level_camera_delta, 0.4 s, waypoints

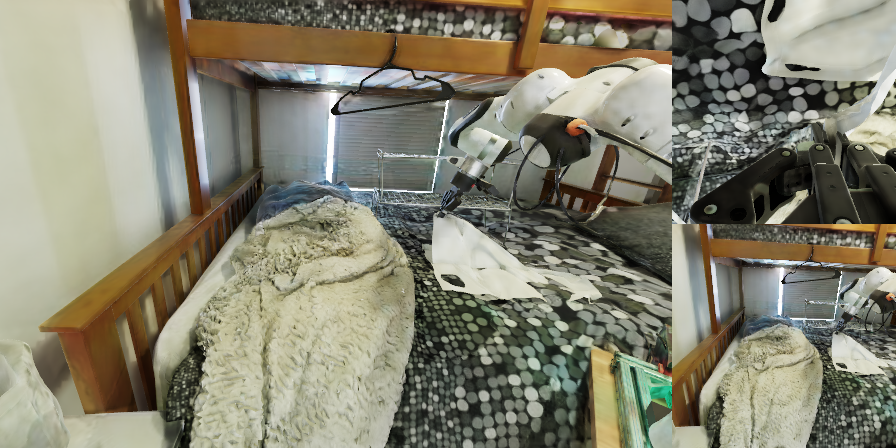R 394 325 1014, -41 91 3, -11 -2 -99, 9. Camera 480, 1 35 94, 100 -4 0

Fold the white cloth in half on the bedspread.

R484530494498502503491
